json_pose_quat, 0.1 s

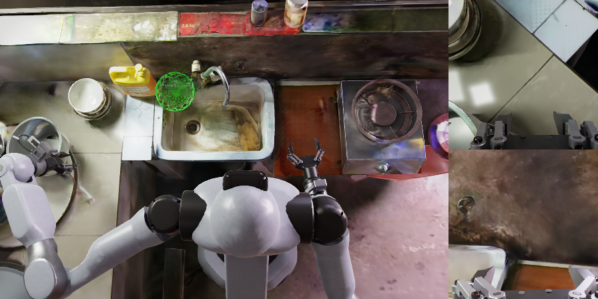R 300 -209 141, 96 14 -26, 15 -99 1, 90. L 208 652 184, 26 -12 -96, -69 -72 -10, 53. Camera -28 -6 1487, 21 7 -98, 1 -100 -6
{"right": {"position": [0.300, -0.209, 0.141], "rotation": [0.043, -0.790, -0.063, -0.609], "gripper": 0.090}, "left": {"position": [0.208, 0.652, 0.184], "rotation": [0.007, 0.915, -0.376, 0.144], "gripper": 0.053}}

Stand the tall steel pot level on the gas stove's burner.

{"left": {"position": [0.189, 0.720, 0.192], "rotation": [-0.024, 0.905, -0.414, 0.089], "gripper": 0.052}}
